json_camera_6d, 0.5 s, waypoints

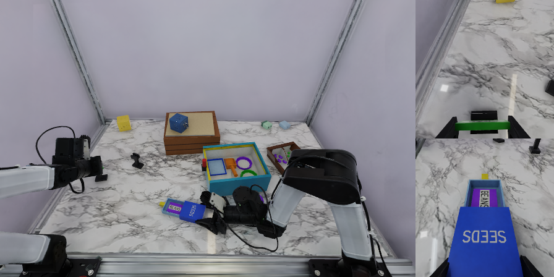R -21 260 685, -90 13 41, 25 -62 74, 60. L -431 100 751, -18 2 98, 98 -12 18, 49. Camera 658, 1 -76 -64
{"right": {"position": [-0.021, 0.260, 0.685], "rotation": [-0.354, -0.775, -0.524, 0.250, -0.618, 0.745], "gripper": 0.060}, "left": {"position": [-0.431, 0.100, 0.751], "rotation": [-0.126, -0.992, -0.008, 0.976, -0.125, 0.179], "gripper": 0.049}}

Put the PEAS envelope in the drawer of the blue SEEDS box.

{"right": {"position": [-0.021, 0.260, 0.685], "rotation": [-0.353, -0.775, -0.524, 0.249, -0.618, 0.746], "gripper": 0.048}, "left": {"position": [-0.408, 0.092, 0.705], "rotation": [-0.092, -0.962, 0.257, 0.986, -0.052, 0.160], "gripper": 0.044}}
